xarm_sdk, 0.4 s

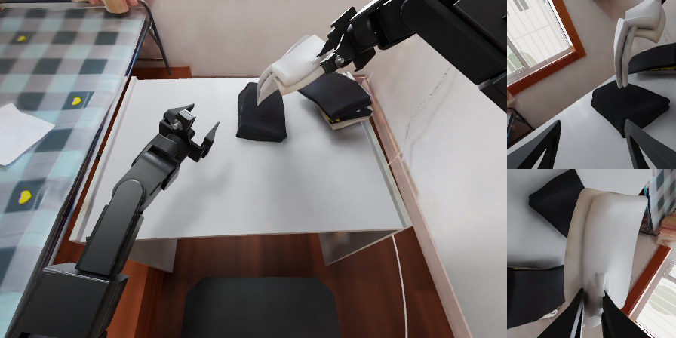R 695 -130 255, 46 46 -76, 47 61 64, 16. L 586 144 180, 89 -45 -7, -44 -81 -39, 67. Base. Camera 219 27 572, 50 0 -86, 0 -100 0
right.set_servo_cartesian([695.0, -130.3, 255.4, 139.8, 3.6, 139.3])
right.set_gripper_position(140)
left.set_servo_cartesian([585.8, 143.8, 179.7, -99.9, -66.8, -107.6])
left.set_gripper_position(568)
base.move(0.0, 0.0, 0.0)

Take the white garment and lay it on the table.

right.set_servo_cartesian([677.1, -82.5, 254.3, 139.1, 1.9, 139.5])
right.set_gripper_position(0)
left.set_servo_cartesian([585.6, 125.5, 202.6, -91.0, -63.2, -121.2])
left.set_gripper_position(577)
